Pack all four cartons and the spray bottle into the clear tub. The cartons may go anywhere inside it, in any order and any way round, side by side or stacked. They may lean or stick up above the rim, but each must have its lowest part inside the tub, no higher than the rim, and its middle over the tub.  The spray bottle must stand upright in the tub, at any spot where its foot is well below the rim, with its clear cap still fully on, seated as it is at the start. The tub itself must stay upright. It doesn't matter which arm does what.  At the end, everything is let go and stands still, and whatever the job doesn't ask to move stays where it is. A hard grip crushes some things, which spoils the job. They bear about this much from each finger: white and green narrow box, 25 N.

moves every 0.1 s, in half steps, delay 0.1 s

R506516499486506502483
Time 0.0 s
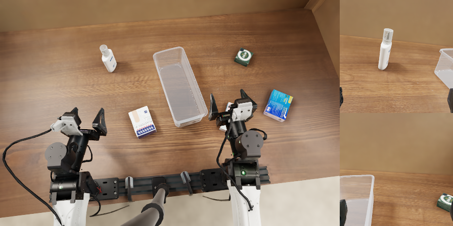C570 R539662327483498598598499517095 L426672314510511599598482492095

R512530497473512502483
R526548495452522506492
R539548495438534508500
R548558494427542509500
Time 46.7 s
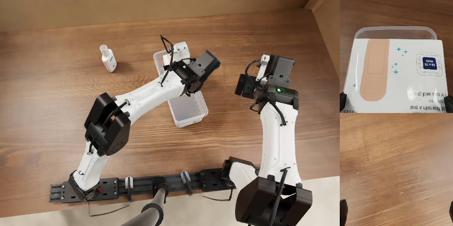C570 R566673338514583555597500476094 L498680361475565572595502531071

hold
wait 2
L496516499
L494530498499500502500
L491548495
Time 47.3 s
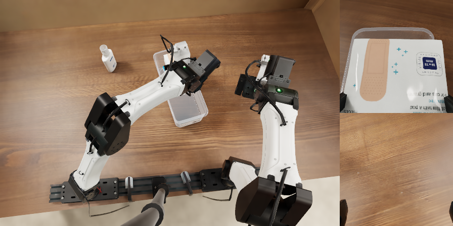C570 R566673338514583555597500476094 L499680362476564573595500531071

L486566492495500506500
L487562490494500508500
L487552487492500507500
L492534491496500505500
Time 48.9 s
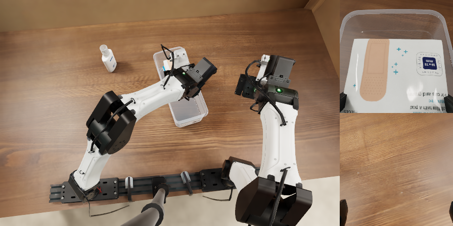C570 R566673338514583555597500476094 L498689362476565572595501531071

L500498500500500500524
L508472506504500495514
L515448514510500490500
L505412514506502492500
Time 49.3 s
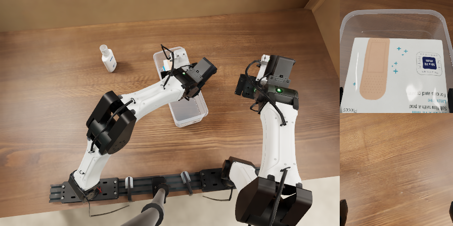C570 R566673338514583555597500476094 L498689362476565572595501531093

L493374512502504494500
L446366517495514493500
L409368523490524490500
L373400520482534494478
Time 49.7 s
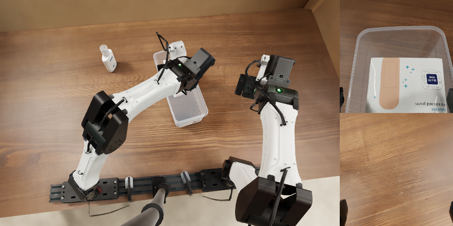C570 R566673338514583555597500476094 L493679364477567570596504529093

L364444515474542497478
L371486509469550501489
L381506509467556500500
L387506511470560497500
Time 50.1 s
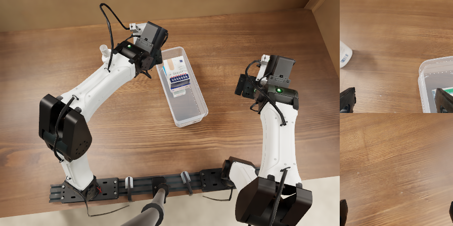C570 R566673338514583555597500476094 L465671369485576563598506517072

L392498512472560493500
L396496510475560493500
L401492514479560491500
L420482524486556489500
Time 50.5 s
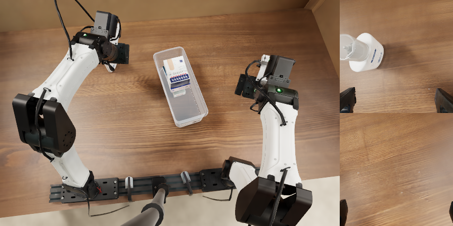C570 R566673338514583555597500476094 L439676370495588548600507496072

L437492529490552490500
L469498524493542489500
L487494520497534490500
L505484516502524491500
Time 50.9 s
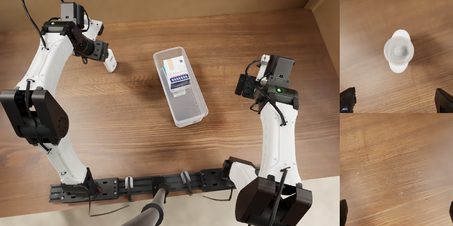C570 R566673338514583555597500476094 L424678372505592539597504478072

L513480515506516492500
L516480512505510494500
L514482511505508494500
L513482513505506494500
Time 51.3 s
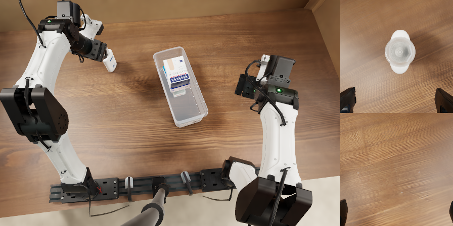C570 R566673338514583555597500476094 L423677373509592538596503471072

L514484511505504494500
L511488509502502494500
L508494503
L506496502
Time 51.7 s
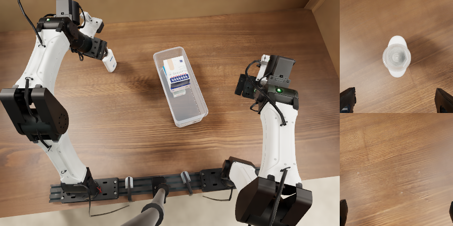C570 R566673338514583555597500476094 L424676374511591539595501469072

hold
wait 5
L499516502
L500532503497498500500
L503562512
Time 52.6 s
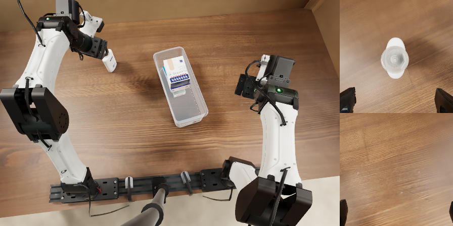C570 R566673338514583555597500476094 L425675375512591540595501469072

L506590515493498499500
L507606513490498500500
L508604509490498500500
L508584506493498499500
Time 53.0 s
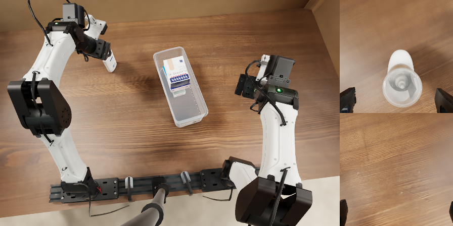C570 R566673338514583555597500476094 L425686380512591541595501470072

L510570503493500499500
L511554499493500499488
L512544494494500501488
L511528496497500500494
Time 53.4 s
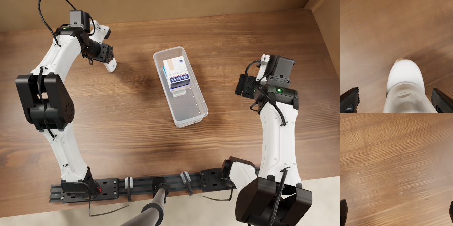C570 R566673338514583555597500476094 L425694382512591539595500470063

L510520497500500500500
L507520495
L507522491
L507524488
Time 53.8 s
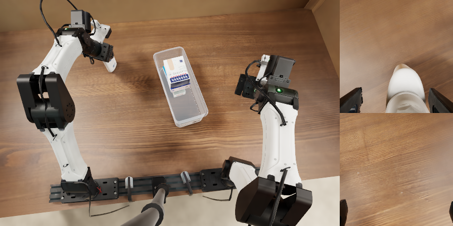C570 R566673338514583555597500476094 L425694384512590541595501470060

L507524488
L507524488
L507524488
L506518489
L503510492
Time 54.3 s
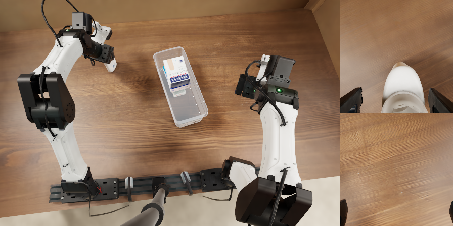C570 R566673338514583555597500476094 L426696383512591540595500470060

L500504497
hold
hold
hold
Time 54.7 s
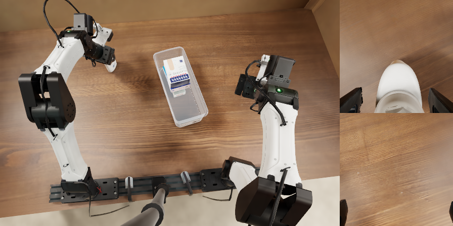C570 R566673338514583555597500476094 L426697382513591539595500470060

L499498502502500501465
L499498502502500501465
L498498499500500500484
L498498499499498502495
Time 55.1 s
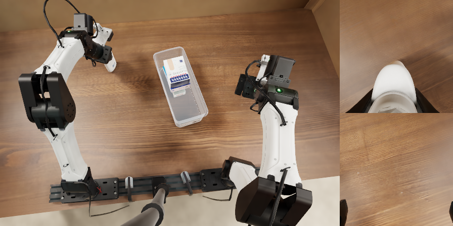C570 R566673338514583555597500476094 L427697383513591540595500470031

L498498499499498502494
L498498499499500502494
L498468509504500501504
L501438518510500500500
L530398503512506501500
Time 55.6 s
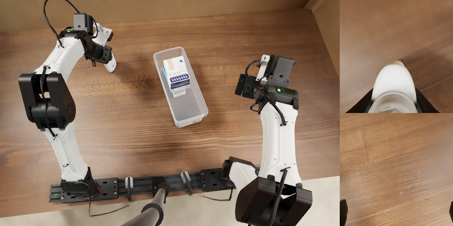C570 R566673338514583555597500476094 L426697382512592538595500470031

L559360493516512500500
L598348465517522498500
L621336452521526496500
L629340439521528496500
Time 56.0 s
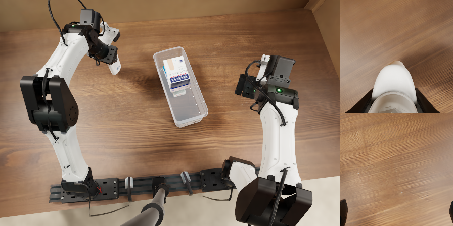C570 R566673338514583555597500476094 L437689375514594533593499462031

L628362427515526497500
L623382421511526496500
L620388421508524496500
L621382427512524494500
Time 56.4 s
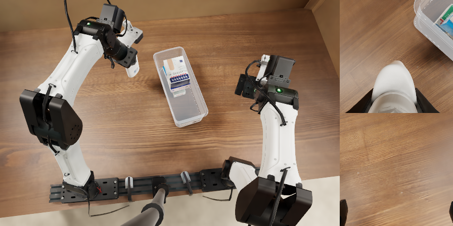C570 R566673338514583555597500476094 L460674361520594529584499446031

L623370434519524492500
L627374432520526490500
L628384427519526489500
L629422426516528490500
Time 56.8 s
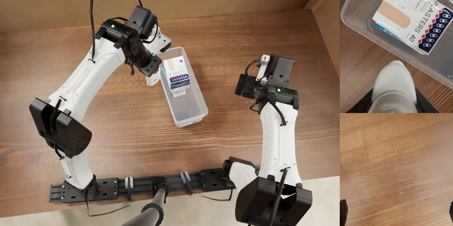C570 R566673338514583555597500476094 L482663347524594524574499433031

L629460426513528490500
L605502437510526490500
L585530452509522492500
L546538464502514497500
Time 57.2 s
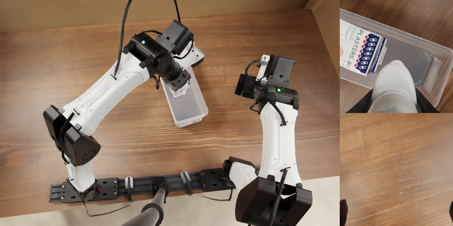C570 R566673338514583555597500476094 L504662335532592523560499420031

L526518477502508497500
L512492491505504494500
L507482498505502494500
L503476500507500495500
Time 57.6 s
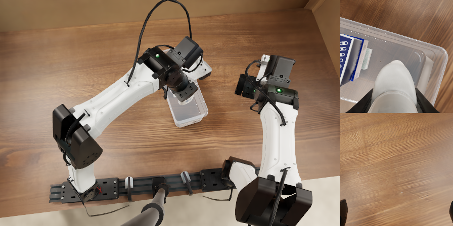C570 R566673338514583555597500476094 L508669331532593520556499417031

L503474502508500493500
L503474502508500493500
L502472501505500494500
L501472498505500494500
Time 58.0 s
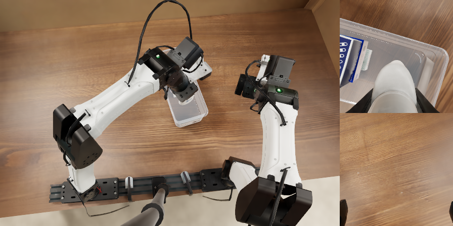C570 R566673338514583555597500476094 L509670331532592521556499417031

L501472498505500494500
L500476500504500495500
L502484501
L502494501
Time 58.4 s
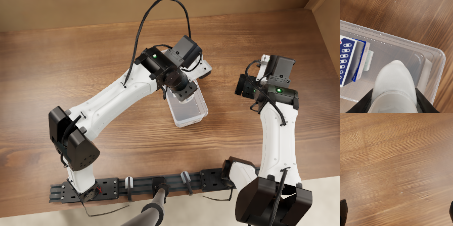C570 R566673338514583555597500476094 L509667331534591523556500417031

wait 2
L503498502
L503498502
L503498502
hold
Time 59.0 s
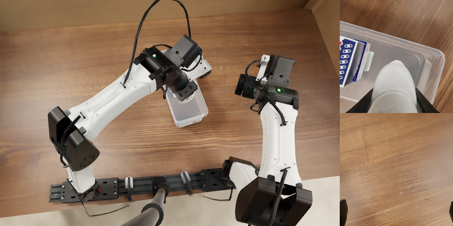C570 R566673338514583555597500476094 L509666331534591523556500417031

hold
L500504500
L500506500
L500506500
L500506500
L500504500
L500504500
L500504500
L498520496
L498536493498502503500
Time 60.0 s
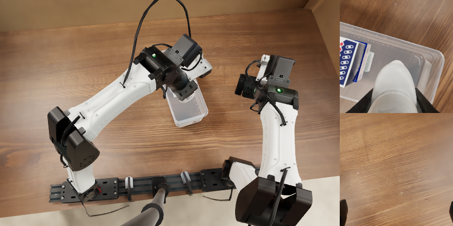C570 R566673338514583555597500476094 L509666331534591523556500417031

L496570492
L493594489496502505500
L490606487496502505500
L487604485496500505500
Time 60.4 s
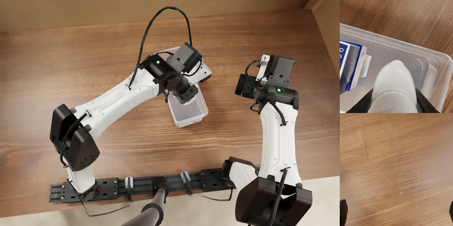C570 R566673338514583555597500476094 L510676332535591524556500417031

L487594487
L487588487496500505500
L487576487496500505500
L487574487493500505500
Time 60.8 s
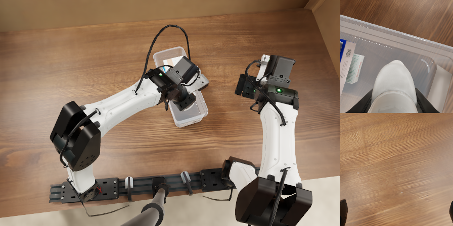C570 R566673338514583555597500476094 L510687331535590524556500417031

L487566487492502507500
L487558487492500507500
L489542491496500505500
L494532495
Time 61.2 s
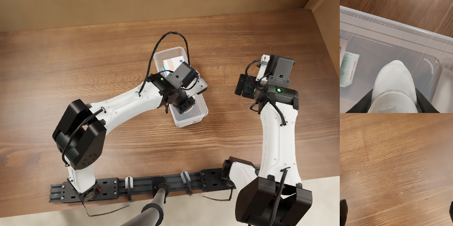C570 R566673338514583555597500476094 L510694331535590524556500417031

L492528494
L491528493
L492528494
L492526494
L492526494
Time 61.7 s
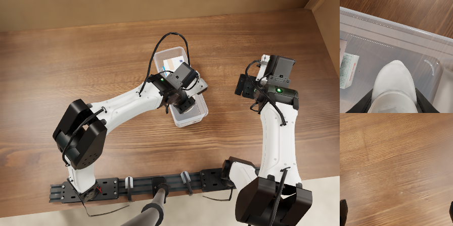C570 R566673338514583555597500476094 L510694331535590524556500417031

L492522494
L492518494
L495510496
L497504498
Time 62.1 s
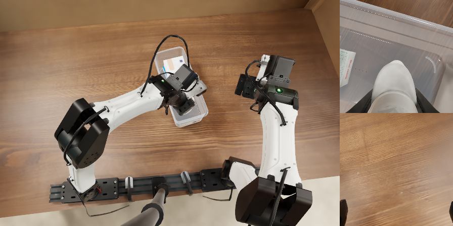C570 R566673338514583555597500476094 L509697331534591523556500417031

hold
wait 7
L498502499500500500533
L498502499500500500533
L510472510505500494518
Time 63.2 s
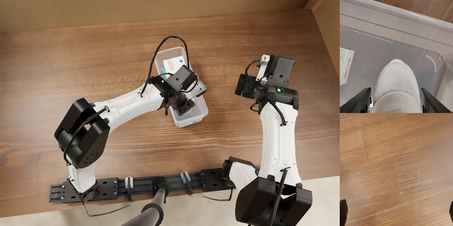C570 R566673338514583555597500476094 L509698330534591522556500417054

L521442522511500489500
L521414522511500489500
L521386522511500489500
L518360519511500489500
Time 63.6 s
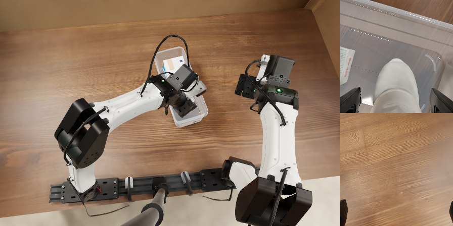C570 R566673338514583555597500476094 L509696330533592522556500417063

L516342518513500487500
L491340493513500487500
L463348466511500489500
L440388443507500491531
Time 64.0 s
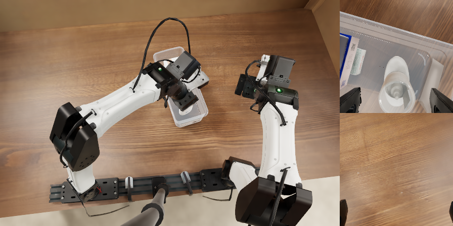C570 R566673338514583555597500476094 L507680329533592522556500417063

L432426437506500492531
L436470442501500498515
L447490454498500503500
L471490475
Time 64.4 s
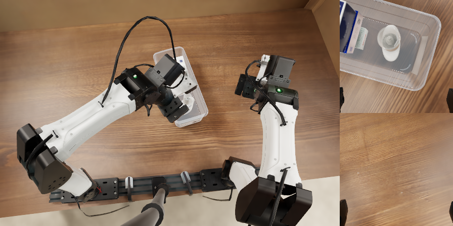C570 R566673338514583555597500476094 L498670319535591523556500417093

L484484488
L492480497
L492480497
L494478498
L494478498
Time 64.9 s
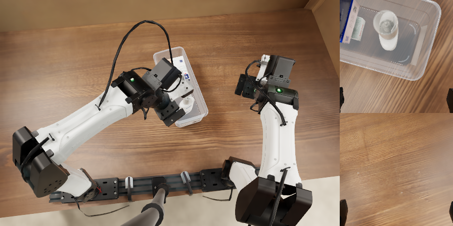C570 R566673338514583555597500476094 L496671317533592522556500417093

L496480499
L497488500
L500496500
hold
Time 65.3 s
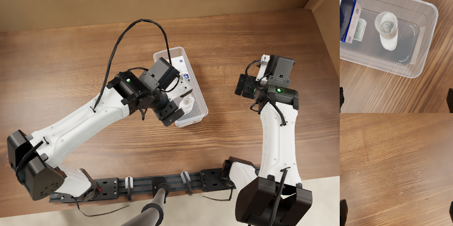C570 R566673338514583555597500476094 L495669317534591523556500417093

hold
hold
hold
hold
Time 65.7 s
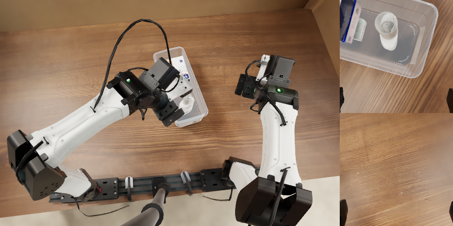C570 R566673338514583555597500476094 L495669317534591523556500417093

hold
hold
hold
hold
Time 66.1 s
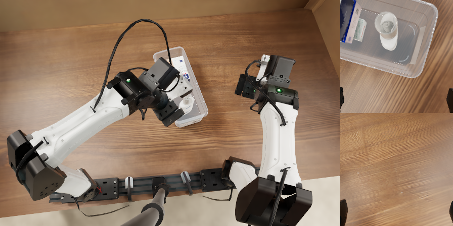C570 R566673338514583555597500476094 L495669317534591523555500417093

hold
hold
hold
hold
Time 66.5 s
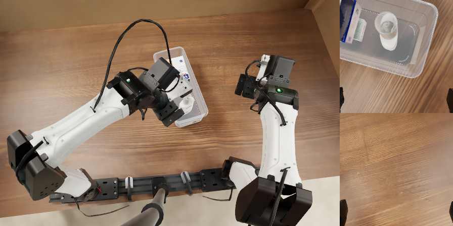C570 R566673338514583555597500476094 L495669317534591523555500417093

done
